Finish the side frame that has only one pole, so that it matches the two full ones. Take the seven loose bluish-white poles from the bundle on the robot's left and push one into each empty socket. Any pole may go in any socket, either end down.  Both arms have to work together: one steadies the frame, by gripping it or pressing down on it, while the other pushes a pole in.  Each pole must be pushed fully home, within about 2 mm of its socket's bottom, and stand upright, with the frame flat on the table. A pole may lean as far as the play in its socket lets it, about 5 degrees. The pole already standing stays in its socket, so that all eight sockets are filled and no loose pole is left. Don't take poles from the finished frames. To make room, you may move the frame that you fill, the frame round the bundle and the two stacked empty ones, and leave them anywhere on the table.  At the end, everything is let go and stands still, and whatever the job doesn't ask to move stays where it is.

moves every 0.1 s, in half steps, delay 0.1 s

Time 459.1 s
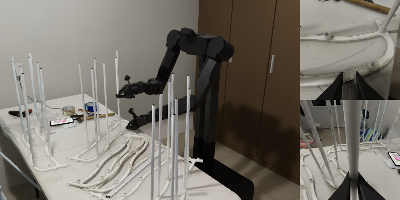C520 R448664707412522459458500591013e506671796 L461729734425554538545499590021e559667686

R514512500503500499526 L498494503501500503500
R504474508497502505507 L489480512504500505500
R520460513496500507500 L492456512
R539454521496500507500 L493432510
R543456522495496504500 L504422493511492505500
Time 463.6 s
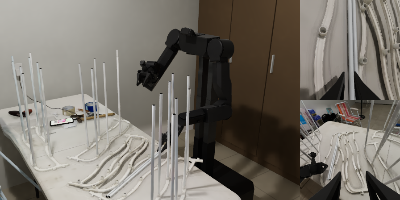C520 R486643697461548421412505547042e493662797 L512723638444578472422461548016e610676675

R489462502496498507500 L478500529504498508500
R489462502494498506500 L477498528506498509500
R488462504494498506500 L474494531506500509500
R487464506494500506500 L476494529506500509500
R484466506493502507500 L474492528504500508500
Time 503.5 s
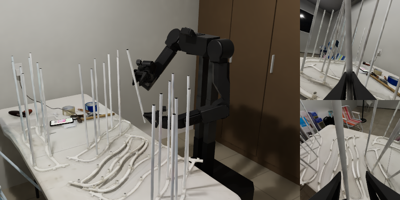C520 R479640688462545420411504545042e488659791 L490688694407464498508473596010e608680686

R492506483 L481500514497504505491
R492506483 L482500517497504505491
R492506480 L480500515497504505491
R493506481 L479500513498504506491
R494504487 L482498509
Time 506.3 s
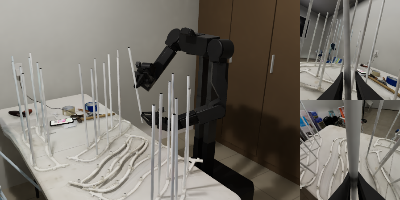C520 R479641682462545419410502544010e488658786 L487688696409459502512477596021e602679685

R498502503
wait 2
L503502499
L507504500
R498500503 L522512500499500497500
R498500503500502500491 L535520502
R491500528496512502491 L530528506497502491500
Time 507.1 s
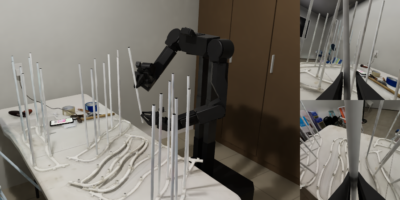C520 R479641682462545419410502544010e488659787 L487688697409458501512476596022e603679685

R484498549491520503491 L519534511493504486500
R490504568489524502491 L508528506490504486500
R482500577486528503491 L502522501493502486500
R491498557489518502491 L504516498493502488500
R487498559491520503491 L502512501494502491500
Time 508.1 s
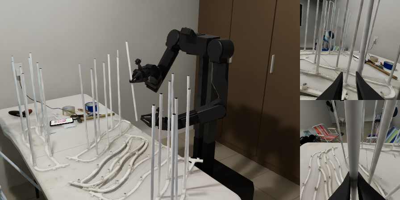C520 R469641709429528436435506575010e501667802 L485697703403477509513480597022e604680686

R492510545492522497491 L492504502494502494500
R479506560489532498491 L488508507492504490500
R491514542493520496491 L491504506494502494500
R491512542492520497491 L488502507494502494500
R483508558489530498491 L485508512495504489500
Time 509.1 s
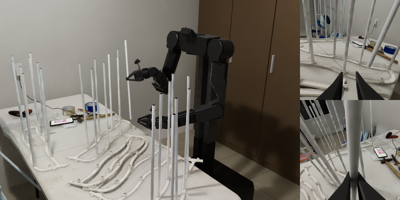C520 R462644736406520472475519595011e518675808 L480705707401500515515487598022e599679685

R499536569488534499491 L457522536487510472500
R499536569488534499491e564516502 L458530534484510470500
R501538556491524496491e553510511 L459538533485508468500
R503540545492516494491 L461542534486508467500
R503532536497506498491 L459540535485510466500
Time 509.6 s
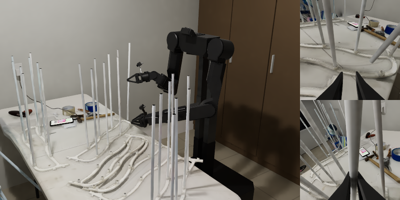C520 R462651751401516495500530595011e531678810 L469711717407529522521493598022e586678687

R503530536499500497491 L459540533485510466500
R502522533498498499491e527494542 L458540530485508468500
R503512528e532498528 L461542529485508468500
R503508521 L481532518490504479500
R503506509 L490534508495502489500
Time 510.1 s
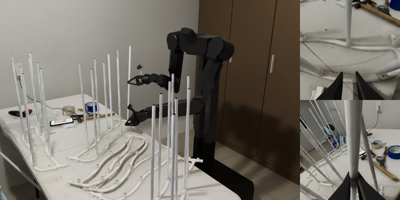C520 R462657758401516496501531595010e535677818 L459719726420556524527498596022e569673690

R501504506 L499548502495502489500e470484494
R502504508 L501544498495502489500e472484491
R503504507 L502528497
R502504504 L506526494
R502504504 L511532495
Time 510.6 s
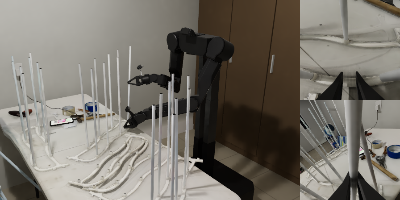C520 R462657759401516496501532595010e536677819 L457725727423560523529500596022e563670690

R502502504 L513528494499498494500
R502502504 L512520496499498494500
L512518496e498496489
L512518496501500496500e496494488
L515520488494502494500
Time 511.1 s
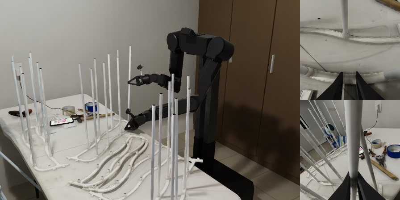C520 R463657759402517496501532595010e537677819 L459729728424561524529498596022e563670690

L511518476496498495500
L508516477
L508516477
L508516477
L508514477
L508514477
L508514477
L507514478
L508514481
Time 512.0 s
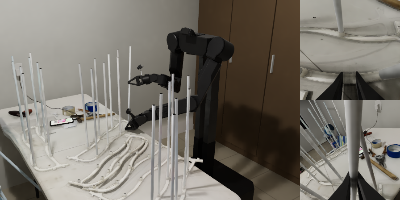C520 R463657759402517496501532595010e537677819 L459729728425561524530498595022e562669690

L508512484
L508512488
L509512489
L508512491
L508512491
L507510490
L508512491
L508512491
L508512491
L508512491
L508512491
L508512491
R499506504 L508510491
R502512508 L508510491
R503512509 L507510490
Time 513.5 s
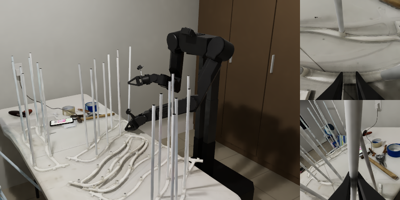C520 R463658759402517496502533594010e537677819 L459729727425561524530499595022e562669690

R503512509 L507510490
R502510508 L508510491
R502508508 L508512491
R499504504 L508510491
R499504502 L508510491
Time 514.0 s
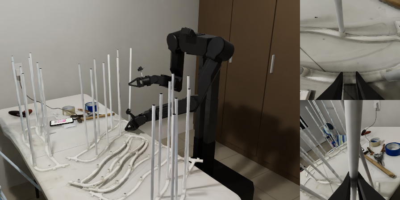C520 R464661761402518496502532595010e540676822 L459729727425561524530499595022e562669689

L508510491
L506510492
L506510492
L507510493
L509512494
L506510492
L506510492
L506510492
L507510493
L507510493
L507510493
L506510492
L506510492
R499504504497498501491 L506510492
R500508507 L507510493
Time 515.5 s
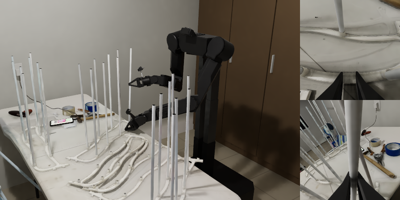C520 R463661761402517495501533594010e541676823 L459729727425562524530499596022e562669689

R502512516 L507510493
R501514510 L507510493
R499512512497500501491 L506510492
R499516512 L506510492
R501518513 L507510493
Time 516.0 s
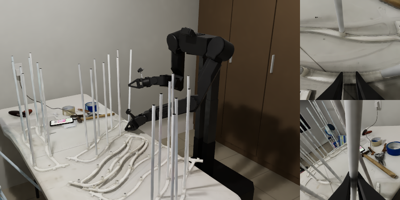C520 R463664764401516494500535594010e543675826 L459729727425562524530499596022e562669689

R502520508501500496491 L507510493e496494488
R504518512 L507510493e494494487
R505520518 L509510494
R503516499511500495491 L506510494
R501510481519500493491 L506510494
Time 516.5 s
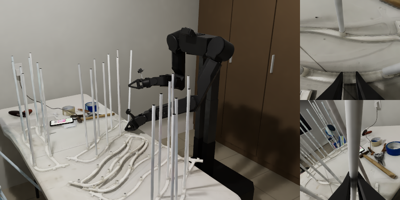C520 R463665765401515493499536593010e546675828 L459729727425562524530499595022e561668688

R496504442523498494491 L506510494
R492504425526498493490 L508510496
R491508427522498496490 L508508496
R494510433519498496490e485518432 L508508496
R497514440518500495491e503518435 L508508496e496494488
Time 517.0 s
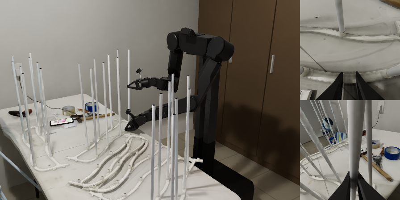C520 R462663754402519497500516599011e532677818 L459729727425562524530499595022e561668688

R497516450514502493491 L508508496e496494488
R496518459514500493491 L507508493
R497518464512500493491 L508508496
R498520470509500494491 L508508496
R501520474507500493491 L508508496
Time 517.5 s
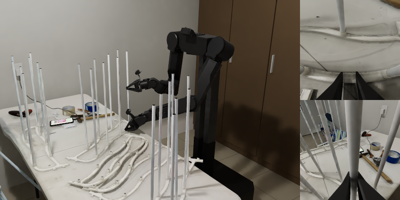C520 R461663745402520499500504600010e532679807 L459729726425562523529499596022e560668687

R502520475507500493491 L508508496
R502522475507500493491 L508508496
R503522481506500494491 L508508496
R505526489503500492491 L508508496
R506530494504500491491 L508508496e496494488
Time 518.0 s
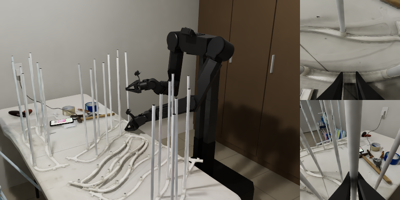C520 R460663742402521501500500600010e532680804 L459729726425562523529499596022e560668687

R506528494503500492491 L508508496e496494488
R506526494503500492491 L508508496
R506526494503500492491 L508508496
R506524494503500492491 L508508496
R506524494503500492491 L509508497
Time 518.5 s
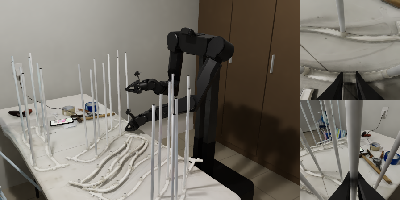C520 R460664742402521501501499600010e532680803 L459729726425562523529499596022e559667686

R506522494502500494491 L508508496
R505520496502500494491 L507508497
R506520494502498494491 L508508498
R505520496502498494491 L507508497
R505520496502500494491 L507508497
R505520496502500494491 L508508498
R505520496502500494491 L508508498
R505520496502498494491 L508508498
R506520494502498494491 L508508498
R505520496502500494491 L508508498
R505520496502500494491 L508508498
R505520496502500494533 L507508497
R505520496502498494533 L508508498
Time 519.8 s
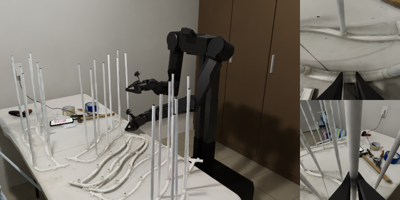C520 R460665742402522501501499600013e532680803 L459729726425562523529499596022e559667685

R505512496502498497526 L508508498
R502486497498500503507 L508508498
R499480497 L507508500
R499482497 L507508500
R498486499 L507508500
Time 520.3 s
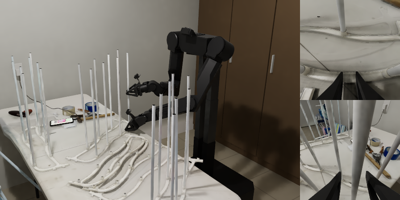C520 R461669742404526501501497600042e533680803 L460729726425562523529499596022e560667685

R504490498 L503504502
R508494498 L501500503500500500500
R526494498 L493486507502500504500
R542494499 L485474512503500507500
R559498498 L491448511501502506500
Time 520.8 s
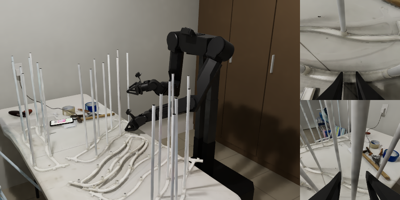C520 R463666742403523502501498600042e535680803 L459729725424562523528500596022e560667685

R566500498 L497424515
R543500497 L492428523506504509500
R529502500 L494428537511506512500
R522498503 L500434536511506509500
R526502501 L504436527508506510500e514498478
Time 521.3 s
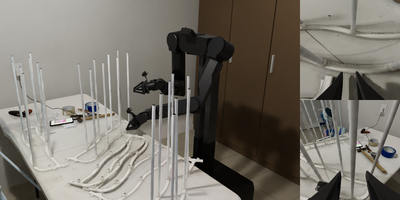C520 R473664741403524501501498600042e544681802 L462725719426565519526502596022e564667680

R523504498 L503444517509504508500e510496478
R519502501 L499446531506510509500
R513502502 L490444544508508510500
R512504501 L487446544509508511500
R509502501e497500505 L488450540509508511500
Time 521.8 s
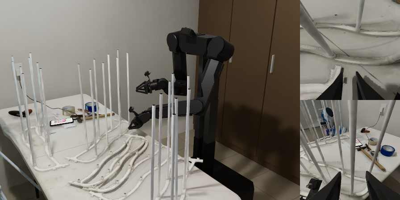C520 R477664741403524501501498600042e548682802 L466720714426565518525502597022e569667673

R512502501e496500507 L493456532508508510500
R509500501 L493458532507506507500
R505500503 L493456536509506508500
R504500505 L488456543509508511500
R502504504 L487460544509506508500
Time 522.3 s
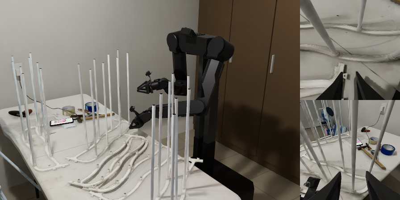C520 R479664741403525501501499600042e548682802 L468719712426565518526503597022e571667671

R502504504 L487464544509506508500
R502504504 L485462548511506509500
R502504504 L485462548509506508500
R502504504 L486462546509506508500
L487470542507506507500
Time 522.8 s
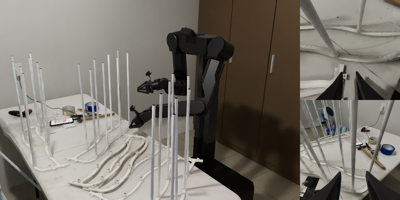C520 R480664741403525501501499600042e548682802 L468717712426564519526502596022e571667671

L491482528505504503500
L492486523
L492488519
L495492511
L498498503
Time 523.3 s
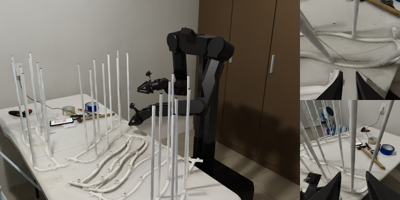C520 R480664741403525501500498600042e548682802 L466715716425562522528500596022e570667672

hold
hold
hold
hold
hold
